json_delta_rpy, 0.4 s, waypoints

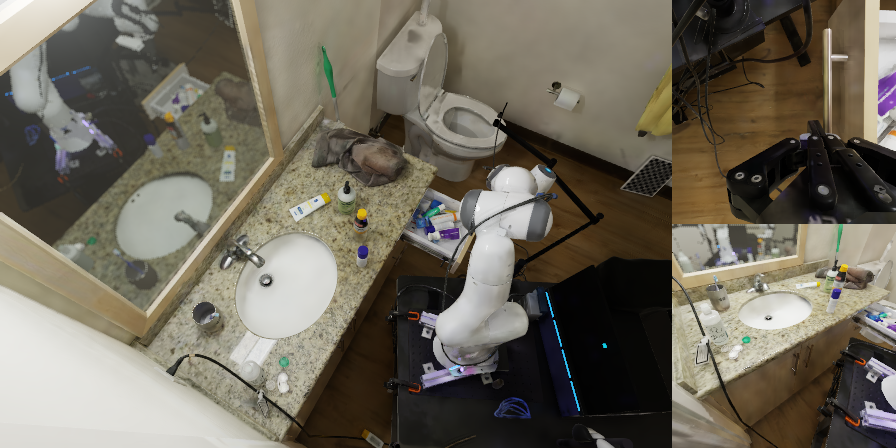R 449 -185 -23, -20 21 -96, 48 87 10, 0. Camera -328 379 1484, 46 3 -89, 6 -100 -1

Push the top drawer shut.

{"arm": {"position": {"x": 20.2, "y": 16.8, "z": -62.6}, "rotation": {"roll": 1.0, "pitch": -1.2, "yaw": 1.3}}}
